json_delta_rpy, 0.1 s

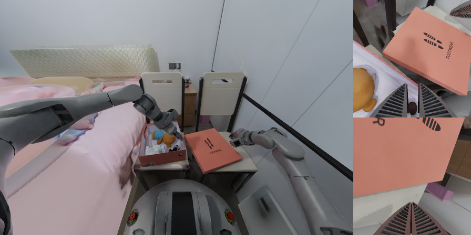R 569 -394 81, 69 -3 -72, 66 44 61, 0. L 492 1 150, 15 -49 -86, -71 -65 25, 20. Base. Camera 44 24 653, 81 0 -59, 0 -100 0

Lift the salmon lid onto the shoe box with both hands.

{"right": {"position": {"x": -0.1, "y": 0.8, "z": -1.0}}, "left": {"position": {"x": -6.6, "y": -24.2, "z": -1.4}, "rotation": {"roll": 0.3, "pitch": -0.8, "yaw": -4.5}, "grip": 0.00}}
